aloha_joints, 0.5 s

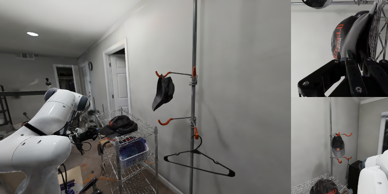R joints 56 52 31 -113 -92 50 70, 316 407 34, 87 -41 27, 24 -13 -96, 15. Camera 135 -519 444, 59 79 -15, 80 -60 -4
[0.977, 0.909, 0.536, -1.967, -1.611, 0.865, 1.229, 0.17]

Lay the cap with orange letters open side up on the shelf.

[0.974, 0.909, 0.544, -1.963, -1.602, 0.863, 1.233, 0.00]
